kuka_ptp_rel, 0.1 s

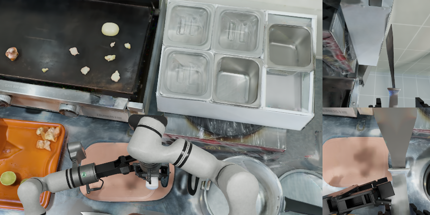R joints 126 85 -131 -50 -67 -109 250, 251 47 290, -1 0 -100, 12 -99 0, 37. L joints 5 -114 65 112 69 84 149, 292 83 288, 40 -92 2, 8 5 100, 63. Camera 2 -21 1329, 41 7 -91, 17 -99 0

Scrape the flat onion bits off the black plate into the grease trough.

R: PTP_REL {A1 -0.03, A2 0.03, A3 0.05, A4 -0.01, A5 -0.10, A6 -0.01, A7 0.02}
R: GRIP(0.0)
L: PTP_REL {A1 0.00, A2 -0.01, A3 0.61, A4 0.33, A5 0.29, A6 -0.63, A7 0.12}
L: GRIP(62.8)
